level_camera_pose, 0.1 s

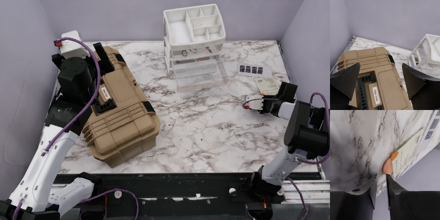R 483 935 565, 1 76 65, 1 -65 76, 17. L -232 568 504, -17 8 98, 97 -19 19, 87. Camera 952, 0 87 49, 100 0 0
R621734391501576565501435576017 L442642376483508598597481519087

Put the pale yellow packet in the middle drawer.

R621734396501576565501435576017 L442642376483508598597482519087
